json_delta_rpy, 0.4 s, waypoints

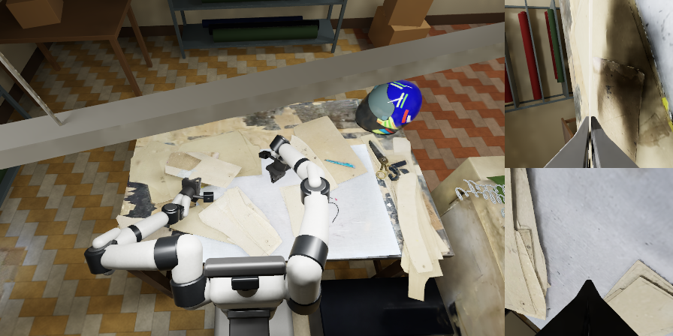R 487 -118 92, -22 26 -94, 60 -72 -34, 0. L 488 210 127, 86 -32 -40, -38 13 -92, 2. Camera -160 -24 1204, 54 0 -84, -4 -100 -2

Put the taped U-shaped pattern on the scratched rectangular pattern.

{"right": {"position": {"x": -0.1, "y": 0.2, "z": 0.0}}, "left": {"position": {"x": 72.6, "y": 49.8, "z": -4.8}, "rotation": {"roll": 0.5, "pitch": -0.2, "yaw": 7.4}, "grip": 0.00}}
